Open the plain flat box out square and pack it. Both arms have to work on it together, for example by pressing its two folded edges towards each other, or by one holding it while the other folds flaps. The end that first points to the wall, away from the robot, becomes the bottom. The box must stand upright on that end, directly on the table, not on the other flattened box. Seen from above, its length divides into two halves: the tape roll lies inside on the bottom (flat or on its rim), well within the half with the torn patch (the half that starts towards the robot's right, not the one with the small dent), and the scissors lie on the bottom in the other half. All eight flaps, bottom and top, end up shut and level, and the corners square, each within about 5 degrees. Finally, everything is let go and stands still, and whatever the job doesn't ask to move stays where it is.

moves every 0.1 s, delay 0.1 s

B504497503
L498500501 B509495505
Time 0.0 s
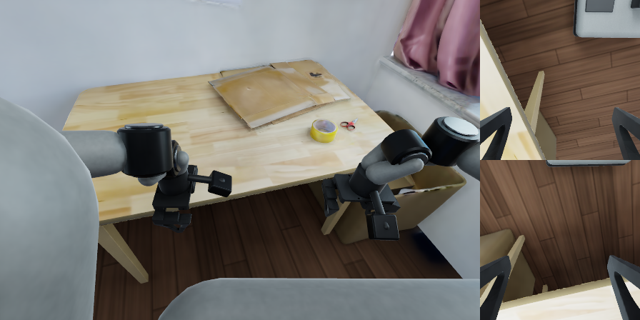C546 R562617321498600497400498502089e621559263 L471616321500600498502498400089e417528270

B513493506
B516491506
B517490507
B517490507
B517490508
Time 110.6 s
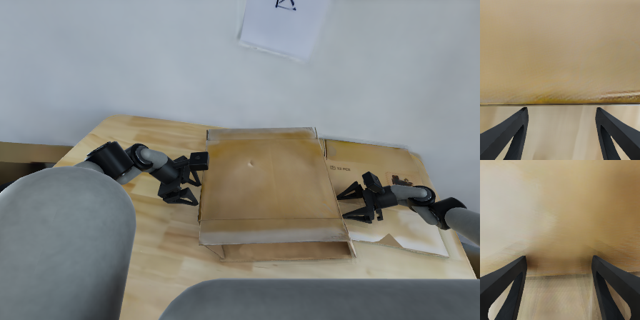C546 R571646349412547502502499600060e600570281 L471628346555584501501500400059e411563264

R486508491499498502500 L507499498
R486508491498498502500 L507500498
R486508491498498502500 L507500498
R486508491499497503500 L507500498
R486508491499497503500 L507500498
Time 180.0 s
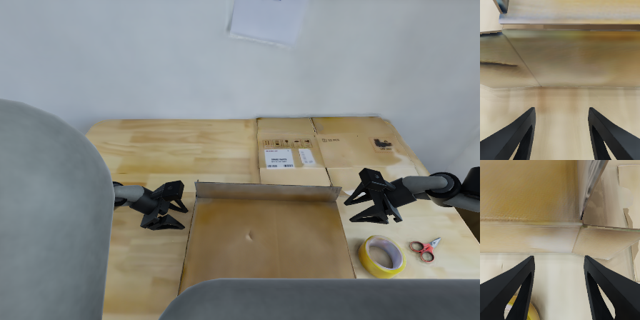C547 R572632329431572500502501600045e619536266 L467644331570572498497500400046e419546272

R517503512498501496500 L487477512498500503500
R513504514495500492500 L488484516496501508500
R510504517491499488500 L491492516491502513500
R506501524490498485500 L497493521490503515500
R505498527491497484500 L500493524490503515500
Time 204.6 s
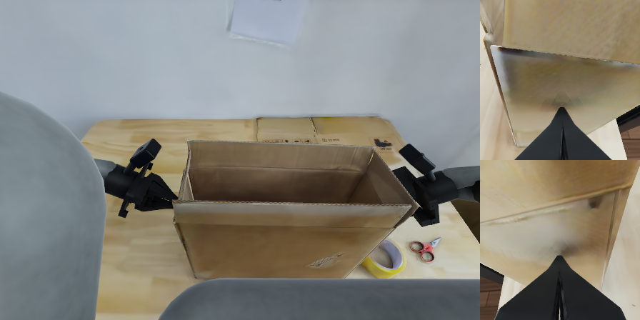C547 R566603314411546492500518598000e621520251 L474603315589544487495481402000e415522255

R512492499514501499500 L486490503515498500500
R512492499515501498500 L488489504517497500500
R506497497509501499500 L493494504510498500500
R503501498 L498500501
R501503499 L500502501
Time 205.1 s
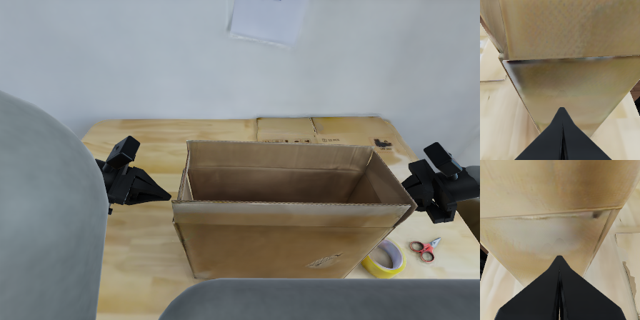C547 R571598314412547501501500600000e621518249 L469598316589546497496501400000e415520251

R500503499 L500502501
R500503499 L500502501
R499503499 L500502501
R500502499 L500502501
R500502499 L500501502
R500502499
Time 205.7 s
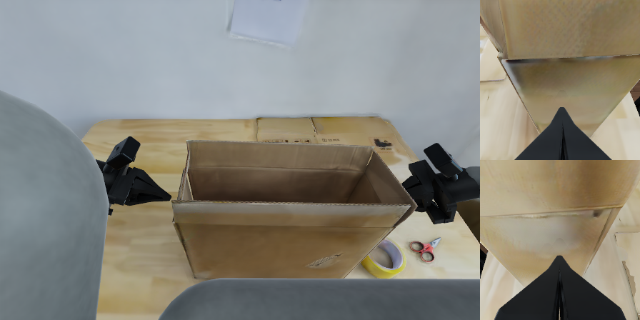C547 R571599314412547502502499600000e621517249 L469599316589546497497501400000e415519251

hold
R500494500e500494500 L500493501e500493499
R500486500e500486500 L500486501e500486499
R501482500e500481501 L499480503e499481500
R502488494496501500500e500480502 L498476507e497478502
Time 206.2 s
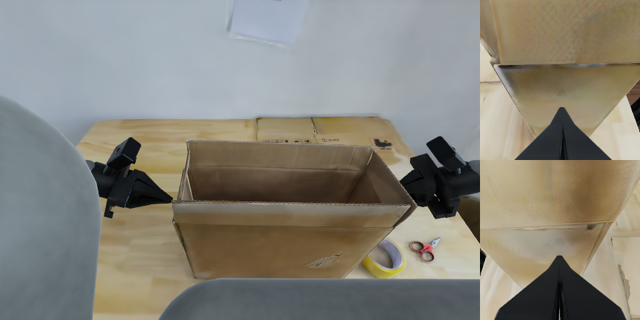C547 R570593316412548502500496600000e621514248 L470596315589545498498500400000e416517251

R501488493496501500500e500481501 L499477501e496476503
R501478501e500478500 L499478499e497475501
R501479501e500480500 L498479501e496477502
R500486499e500486500 L498484502e495483503
R500489504e500492500 L499493497e496489501
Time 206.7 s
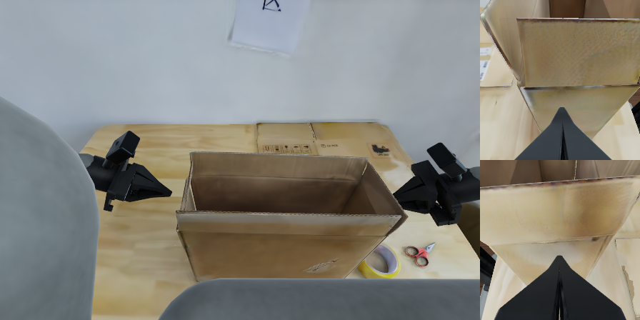C547 R568595311412547501502502600000e618514248 L467594316589545498498501400000e413517251

R500493505e499497500 L500497498e497494501
R501498503e499499501 L500499498e497496501
R502500501e499499501 Le497496501
hold
hold
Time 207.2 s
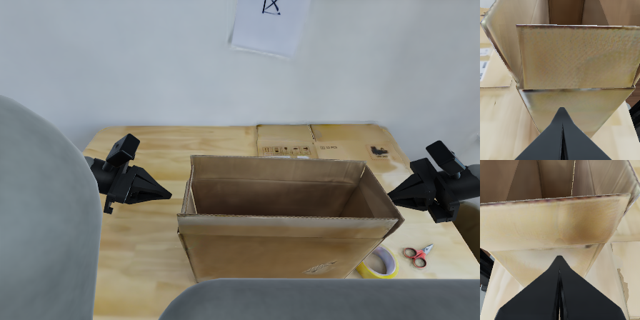C547 R567600313412547502502500600000e617519247 L466601316589545498497500400000e412521250

hold
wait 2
R511506497499500493530 L498485496500500508515
R521512494499500486530 L496471493500500516515
R518508496500501489523 L496472498502499512514
R517507497501500489500 L494473498502499512500
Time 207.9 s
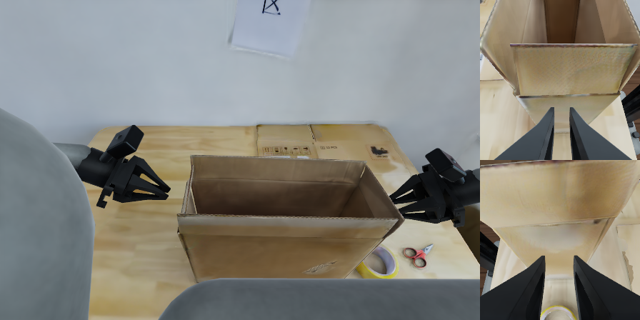C547 R573605310418558501503502600029e616517246 L466592314582557498496502400014e414515243

R521511495501499485500 L495474492500499515500
R522513496502496483500 L500469495502500516500
R519513498503493483500 L502475500502500514500
R513514501504490485500 L507485500501500512500
R510515500504488486500 L510490499501500510500
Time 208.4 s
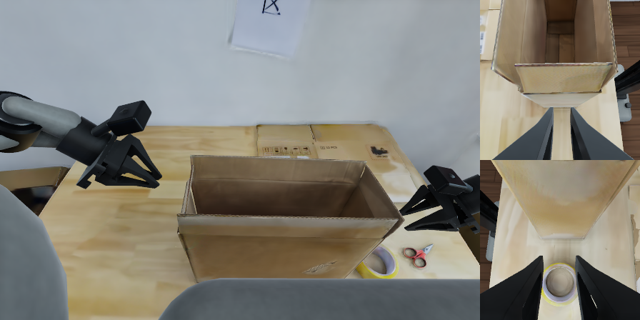C547 R583613307438578496494500600029e615514245 L466584311566575497497499400015e417508232

R510516501504488486500 L510491501501500510500
R508516501504487486500 L509490502502500510500
R508517500503487486500 L511490502502500510500
R508518500503488486500 L512491502501500510500
R507518500503488487500 L512491503502500510500
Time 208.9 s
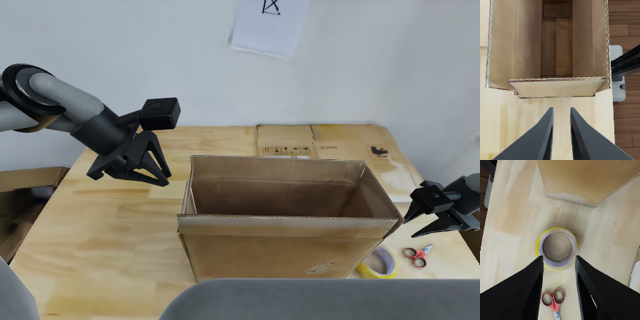C547 R590622308463592490473499596029e616517247 L470581310551586497498498400015e417507231

R506517500504487488500 L512492502502501510500
R503517501505486489500 L511495502502501509500
R499517500506485491500 L511497502502500508500
R495517501506484493500 L511500501501500507500
R493516500506483493500 L511501503502500507500
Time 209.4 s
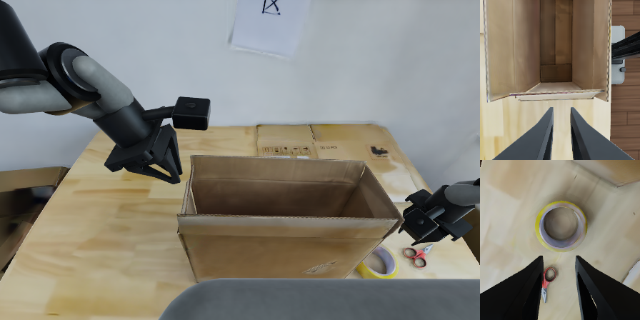C547 R593631307485598491449500586029e618521249 L475580310537593496497497400015e418506235

R493516501507483493500 L510502504502500507500
R492516501507483494500 L510502503502501507500e508492514
R493517501507484494500 L510501503502501507500e510490514
R493517500507484494500 L509499504503500508500
R492516500506484494500 L511497507504500508500
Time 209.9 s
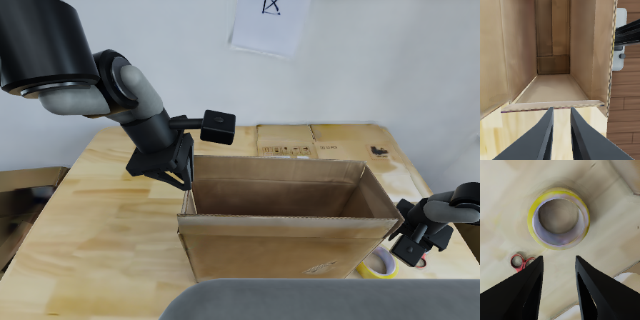C547 R592639309500600501426499567029e619526251 L479582310524597498497499400015e420505243

R493516500506484494500 L511503501501500507500
R493512499504488496500 L508511500501501507500
R494507499503492498500 L504518501501501508500e510494521
R496503500502496499500 L495518501501501506500e509494511
R496501499 L486512503501500504500
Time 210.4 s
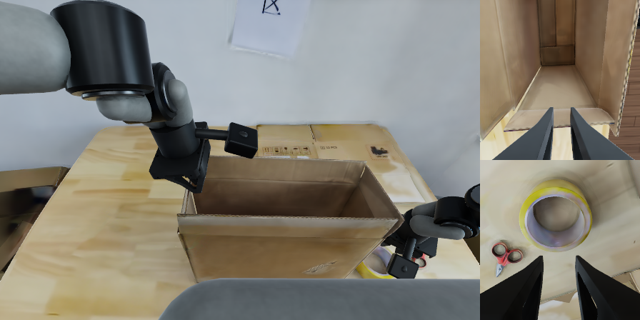C547 R591644309507599509415501553029e620530252 L481590308511599496496496400015e422503250

R497500499 L481502506502499502500
R497499499 L478501504
R497499499 L480501501
R497499500 L484501501
R498500500 L502503500500499502500
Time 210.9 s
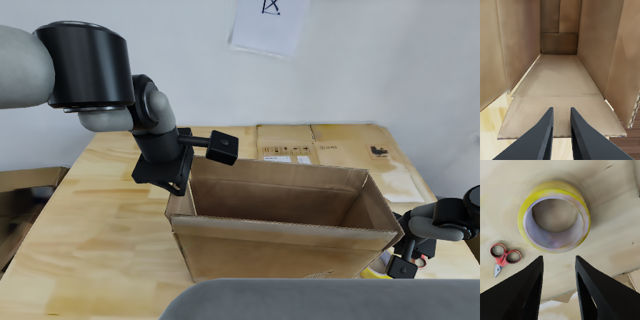C547 R590644309507599509415501553029e620530252 L473590311510600499496500400015e423502248

L518506499500499504500e511492523
L518504500e511491520
L517502500501501503500
L513502504502498503500
L517504500501500502500
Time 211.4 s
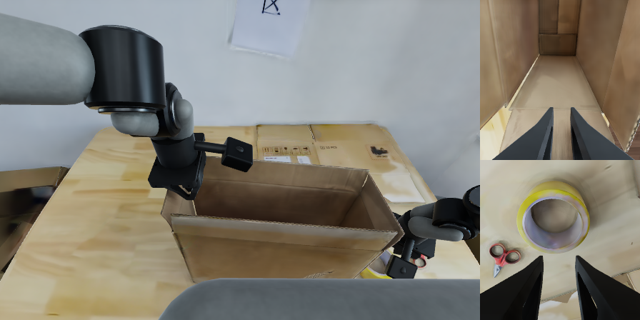C547 R590644309506599509415501553029e620530252 L479592310504600499497499400015e426501255

L515503500500501502500
L512503499
L511502500501500501500e511494512
L508501500e510493508
L506500502
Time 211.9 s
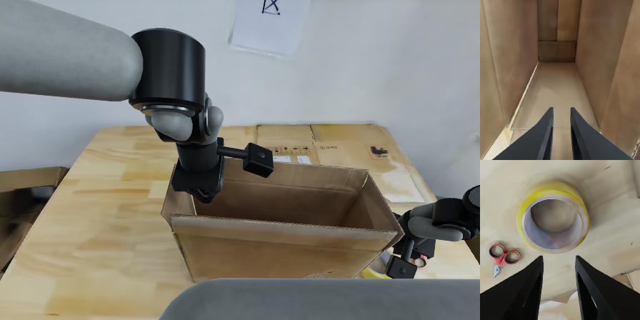C547 R589644309506599509415501553029e620531252 L485594309502600499496499400015e429500263

L505500503501500501500
L504501502
L505500502
L504499502501499501500
L502500502e506496503
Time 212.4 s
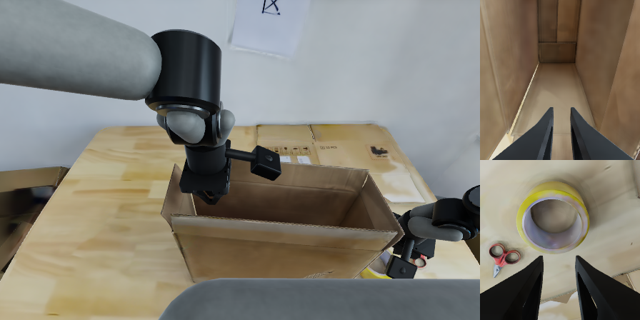C547 R589644309506599509415501553029e620531252 L487594309500600499496499400015e432499265

L501500502e505496501
L500499503
hold
hold
hold
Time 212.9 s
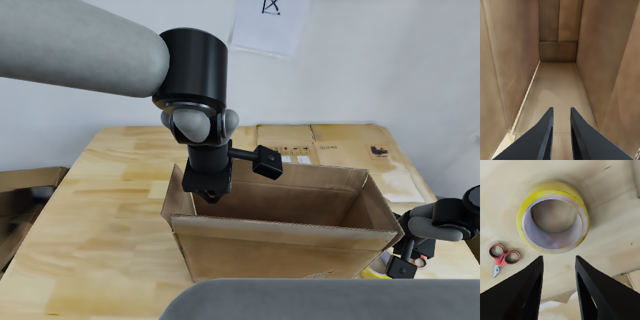C547 R589644309506599509415501553029e620531252 L488594310499600500497500400015e433499266

hold
hold
hold
R503514499500502500500 L501507502500502496540
R504529498500504500500 L503514503500503493540
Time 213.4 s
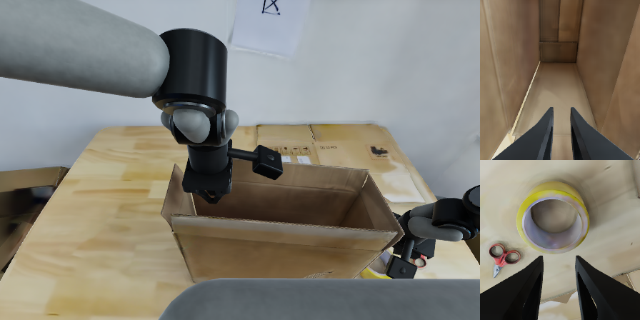C547 R589645309506599510415500553029e620533252 L489595310502600499495500400028e432499266

R504530496499504500500 L500514503500502494540
R503527497499503500500 L500512503499502495540
R504524500500502499500 L501509503500503496531
R504520500 L499507502500502497515
R502516500 L499504500
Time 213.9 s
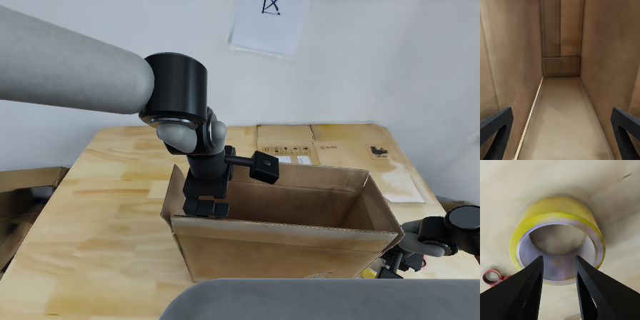C547 R590659306506600507418501557029e621543253 L490600311511599499491500400089e430502266

R503513503501501499500 L498502501
R504513502 L498501500
R502508501 L498501500e504496500
R502506502 Le504495500
R503505503
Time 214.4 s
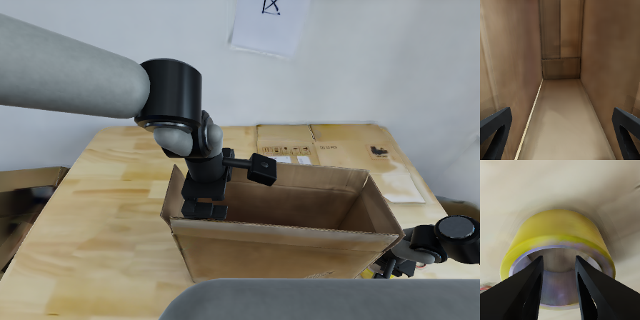C547 R590665307507599508418501557029e620549253 L489601311511599499491500400089e430502266

R503505502 L502499501
R503505502
R503505503
R503505502
R502505501
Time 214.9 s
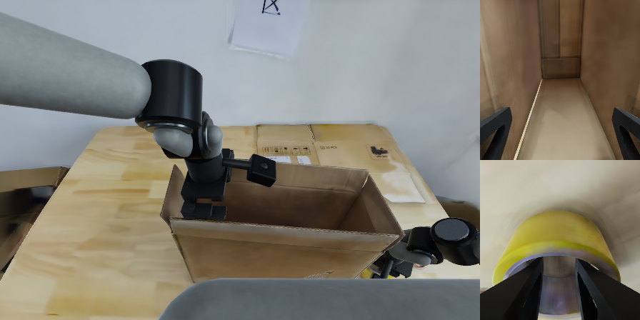C547 R590667307507599508418501557029e620551253 L489601311511599499491500400089e431502266

R502503500
R502502500
R502500500
R502500500
hold
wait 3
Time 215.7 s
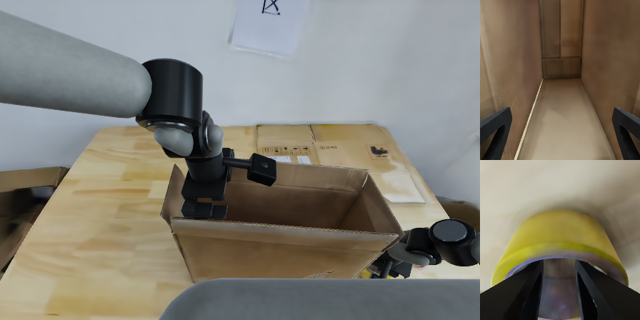C547 R591668307507599509418501558029e620552254 L489601311511599499491500400089e431501266

hold
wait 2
L499498499499500504460
L498497499499500508460
L498497498499500511460
L498497498498500511460
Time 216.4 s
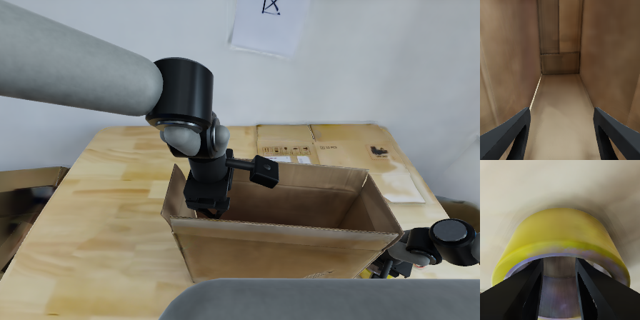C547 R591668308508599509418501558029e620552254 L488601311503600498491498400039e434500269

L500496499498500511476
L499497499498500511491
L499507498498500510500
L498516498498500510500
L498527498499501510500
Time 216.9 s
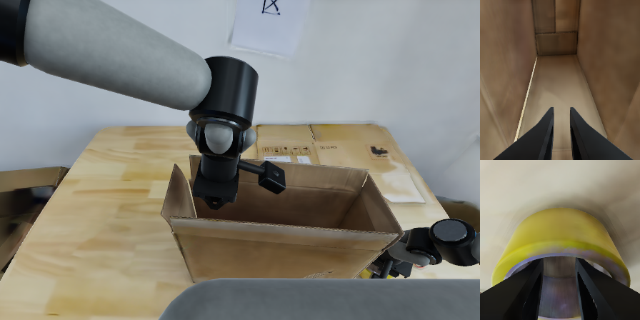C547 R591668308508599509418501558029e620552254 L488603311484599497492495400014e442501278

L498535498500501509500
L497530496499500507500
L496530495498500507500
L497533498500501507500
L498531497500501506500
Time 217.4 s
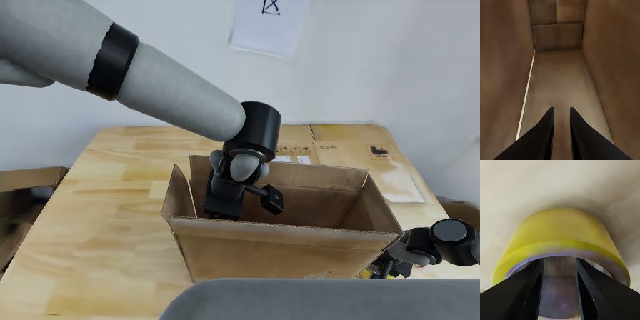C547 R591668308508599509418501558029e620552254 L487618313472596499491497400014e449512291

L497533493498500505500
L497534497499500505500
L497531497499500504500
L498532494499500504500
L498531499500500504500
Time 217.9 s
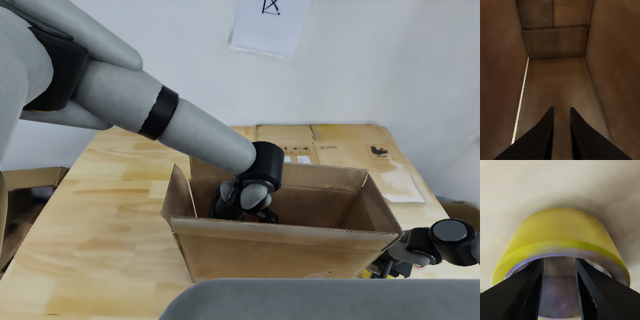C547 R591668308508599509418501558029e620552254 L486633312465594499492496400014e454526299

L498530497499500503500e513523509
L499517496e511509505
L500513498500501501500
L501513500501501502500
L501515500
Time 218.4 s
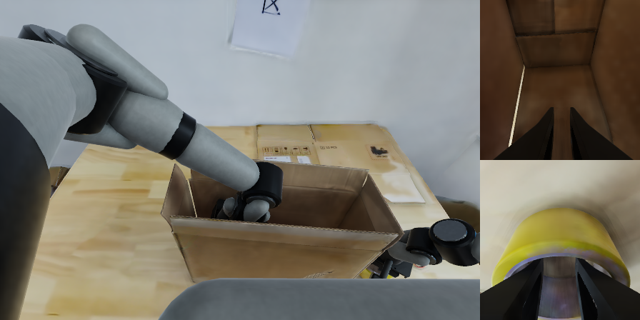C547 R591668308508599509418501558029e620552254 L485643312462592499492496400014e458534302

L500513497
L497509499499500502500
L498508500e509502502
L500507499e509501502
L500506498
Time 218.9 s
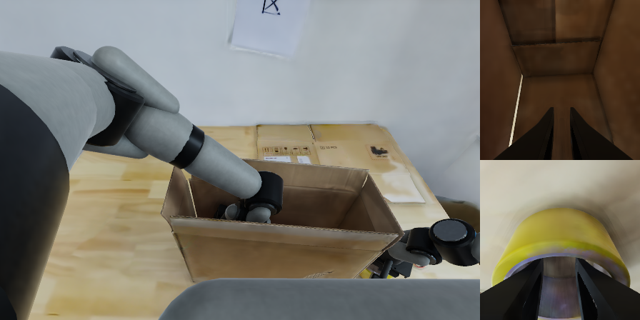C547 R591668308508599509418501558029e620552254 L484649310460591497492494401014e460539303

L500504501
L500505500500500501500
L500505499
L500503498
L498501499
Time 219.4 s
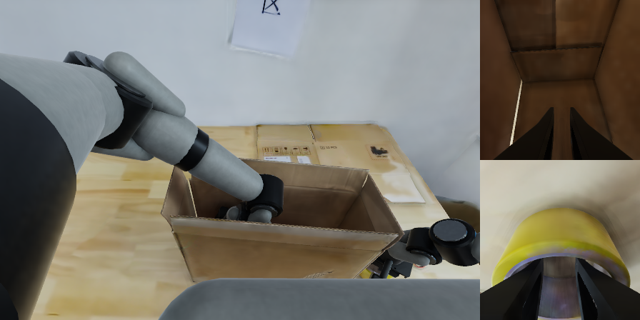C547 R591668308508599509418501558029e620552254 L485650311460591498492494400014e462540303

hold
L498500499
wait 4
L499511501
L498520502
L497523501500501500500
L502513499
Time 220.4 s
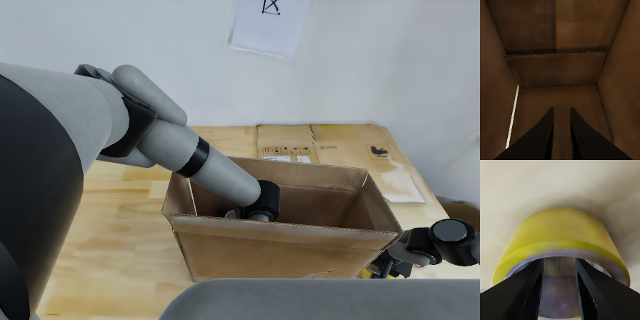C547 R591668308508599509418501558029e620552254 L483656312458591498493494400014e462544304

L502510500
L501510501
L500512500
L500510499
L501507501
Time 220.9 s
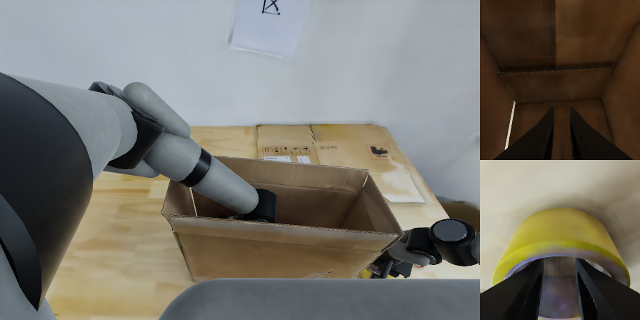C547 R591668308508599509418501558029e620552254 L483661312459591498492494400014e463548303

L501506500
L501506500
L501506499
L501505500
L501504500
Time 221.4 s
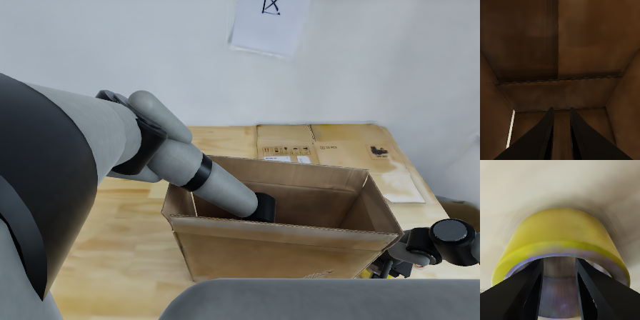C547 R591668308508599509418501558029e620552254 L483664312459591499492495400014e464550303

L501502500
hold
hold
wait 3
L500501499
L500502500
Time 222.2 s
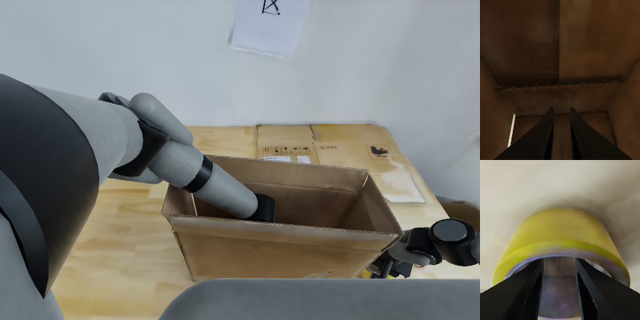C547 R591668308508599509418501558029e620552254 L483665312459591499492495400014e464551303

L500503499
L500503499
L501503499
L501504499
L501504499
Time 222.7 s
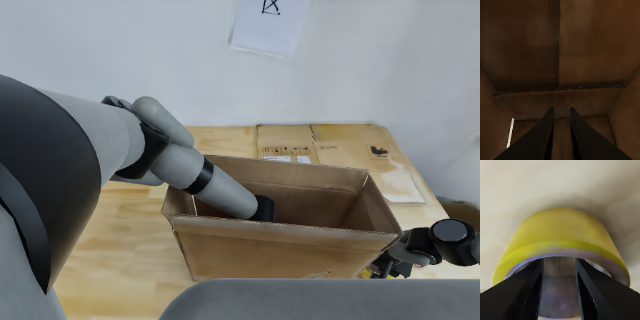C547 R591668308508599509418501558029e620552254 L483666312459591499492495400014e464552303

L500503499
L500503499
L500503499e496506498
L501504499e496506498
L500503497
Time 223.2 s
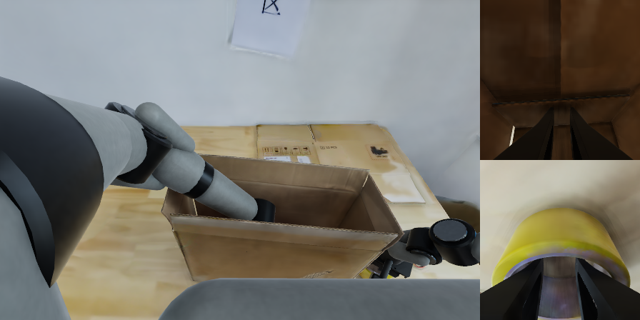C547 R591668308508599509418501558029e620552254 L483669312460591499490495401014e464554303

L500502498
L500502500
L500502500
L500500500
hold
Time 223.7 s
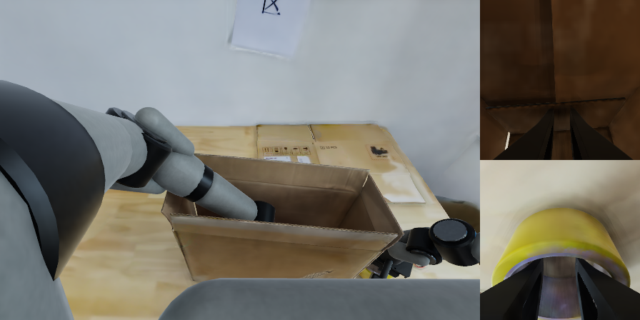C547 R591668308508599509418501558029e620552254 L483670312459591499491494401014e464555303

hold
L501498500
L500497499
L501497499
R500500500500500501539 L501483501
R500500499500500501539 L501468500500500499500
R500501498499500500526 L501471503
R499502496499500500519 L499470505
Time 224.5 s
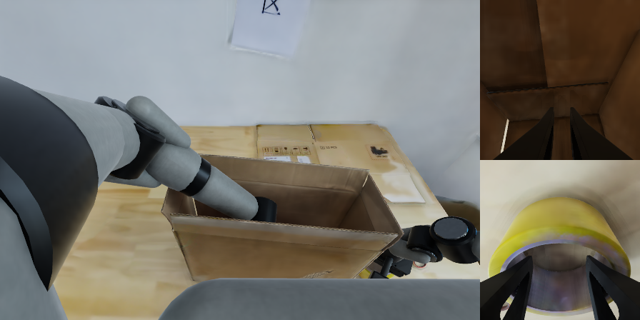C547 R591668309507599510418500558049e620552254 L484662312461592499489494401014e462550303

R499501496499500501519 L499466501500498499500
R498501496499501501519 L501471500
R499501496499501500519 L500470506
R499501496499501500518 L499466500500499499500
R499500497499500501519 L501471498
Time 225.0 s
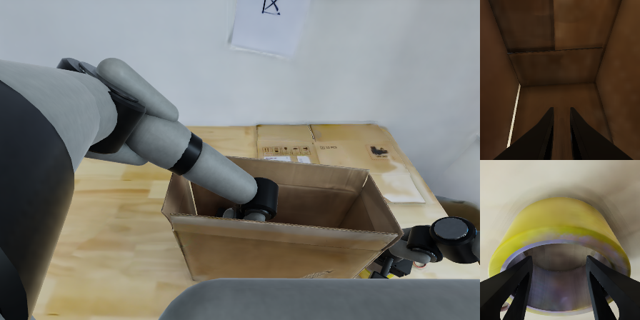C547 R591668309507599510418500558049e620552254 L484649311462593498490494401014e459538302

R499496497499500501519 L500470503
R500491496499501500519 L502466499500499498500
R499489498499500500518 L502465498
R501477503501500500518 L502456503501499496500
R504465508502500500518 L503448499499499494500
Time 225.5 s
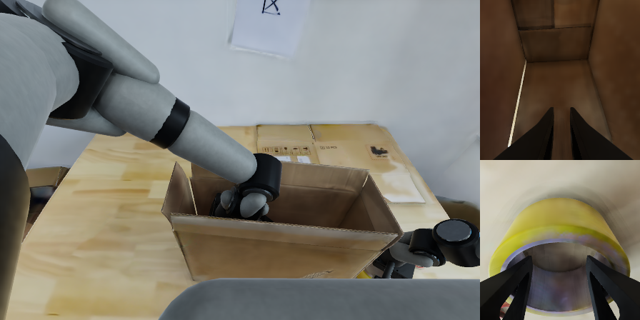C547 R590666305506600506419501559049e620547253 L484633311464593498490494401014e455523297

R507452511503499499518 L505443501500498491500
R508447510503499499518 L504446504501498491500
R505441507502499499518 L502453501500499490500
R505438506502500499518 L503455503501499489500
R507435508502499499518 L503457503501499489500
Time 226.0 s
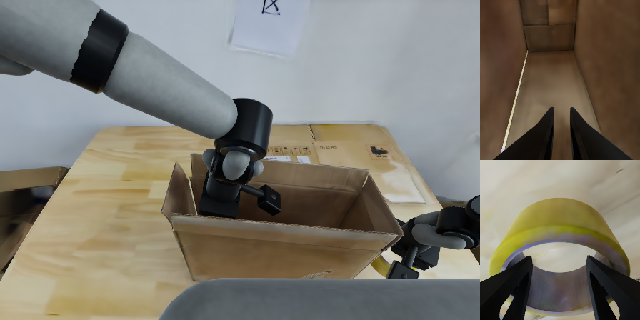C547 R592642306506600507419501559049e618527250 L486610310481598495492493401014e446503282

R508435507502499499518 L504457503501499489500
R506434507502500499518 L504457502500499489500
R504434507503500499518 L504457502501499489500
R503439506503501499518e484470470 L501461502501499489500
R503444506502503498518e486478469 L499466501501500490500
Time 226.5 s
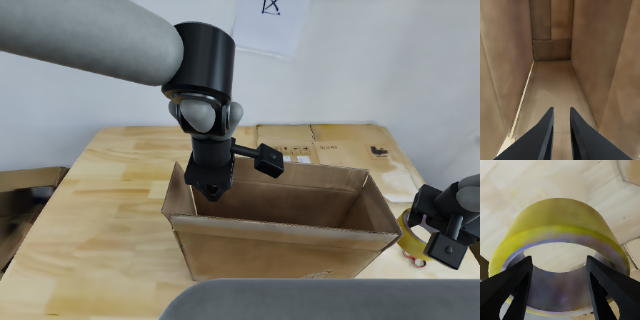C547 R595613306506600507420501560049e611506241 L488591311500600493492493401014e437494263

R498455505501510499518 L494476501501500491500
R496464507502515498518 L491483501501500492500
R495472502501518498518 L487489501501500493500
R492474501501519498518 L485491501501499494500
R492475501501519498518e496500481 L483493501501499494500
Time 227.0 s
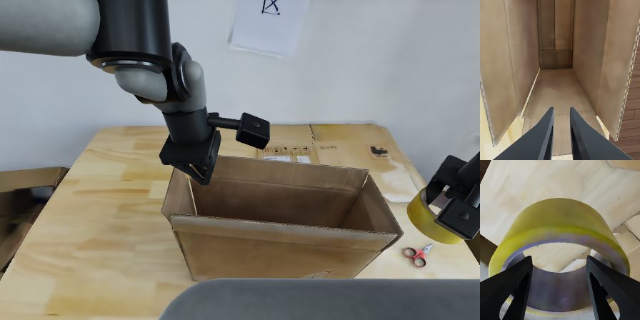C547 R592598305507600503438502579049e607500231 L484583311514599494491495401014e430495250

R492476500501519498518e498504481 L484492501501499493500
R490474504502518499518 L482492503501499493500
R491471507502519498518 L482492502501499494500
R489475501501519499518 L483492502501499494500
R489475502501518499518 L484492502501499493500
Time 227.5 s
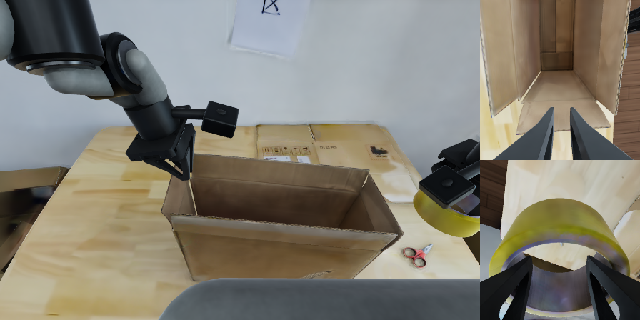C547 R589589303509600497471505596049e606501224 L476580312525597495490497401014e426498240

R489473503502518499518 L483492502501499493500
R488473504502518498518 L482493501500499494500
R485475501501517499518 L481494501500499493500
R482475503501516499518 L481495502500499493500
R474480504501511498518 L476499502500499492500
